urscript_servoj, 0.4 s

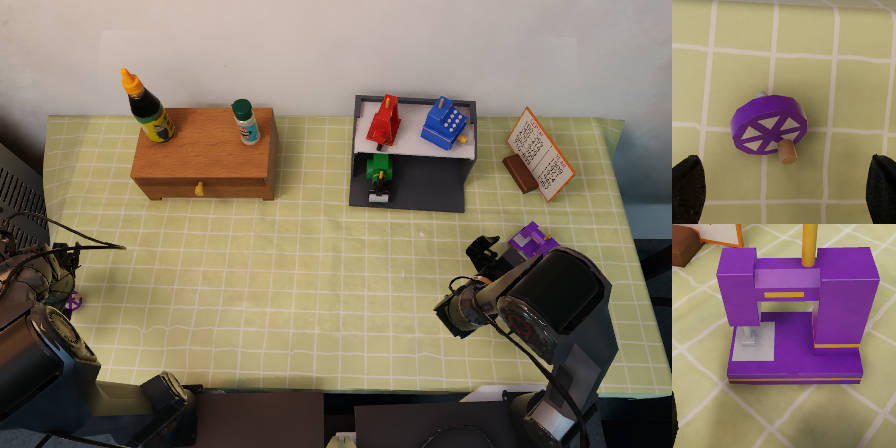R joints 39 113 -24 93 -62 -5, 277 -311 40, 57 -65 -50, -76 -65 -2, 98. L joints 40 90 -40 17 29 -66, 195 524 73, 10 32 -94, 99 4 12, 68. Camera -13 19 861, 40 2 -91, 2 -100 -1
servoj([0.6799, 1.9659, -0.4202, 1.6203, -1.0844, -0.0916]) # right
rq_move(4) # right
servoj([0.7049, 1.5722, -0.7065, 0.2997, 0.5043, -1.1515]) # left
rq_move(82) # left

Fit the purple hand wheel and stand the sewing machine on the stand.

rq_move(1) # right
servoj([0.7132, 1.5771, -0.7011, 0.3123, 0.5035, -1.1629]) # left
rq_move(80) # left
